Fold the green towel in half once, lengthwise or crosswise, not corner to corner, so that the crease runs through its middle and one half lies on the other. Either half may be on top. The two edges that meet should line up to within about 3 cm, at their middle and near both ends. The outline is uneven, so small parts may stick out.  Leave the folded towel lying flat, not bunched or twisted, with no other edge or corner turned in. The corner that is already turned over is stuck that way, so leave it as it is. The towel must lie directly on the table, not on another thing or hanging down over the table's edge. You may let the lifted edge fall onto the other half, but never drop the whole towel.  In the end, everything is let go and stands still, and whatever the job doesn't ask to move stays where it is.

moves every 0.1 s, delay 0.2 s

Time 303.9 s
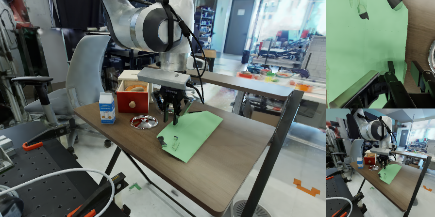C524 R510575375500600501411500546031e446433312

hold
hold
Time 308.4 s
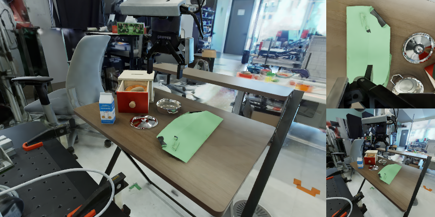C524 R503537367500600502412499547089e429410295

hold
hold
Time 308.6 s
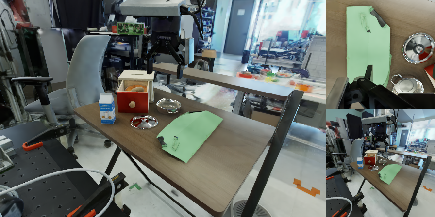C524 R503537367500600502412499547089e429410295

done
